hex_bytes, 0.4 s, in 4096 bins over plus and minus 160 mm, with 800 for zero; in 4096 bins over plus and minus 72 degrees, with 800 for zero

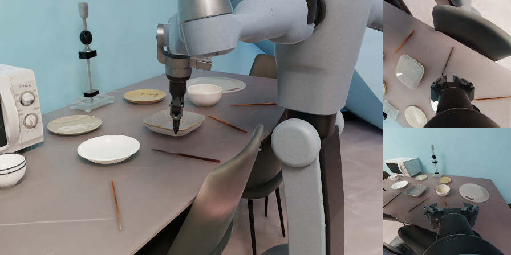R 402 274 1672, -78 59 20, 25 1 97, 103. L -47 427 1103, -6 97 21, -2 21 -98, 26. Camera 541, 0 36 93, 100 0 0

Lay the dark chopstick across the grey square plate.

8008008008008008000009286B89F87287AEA09C31
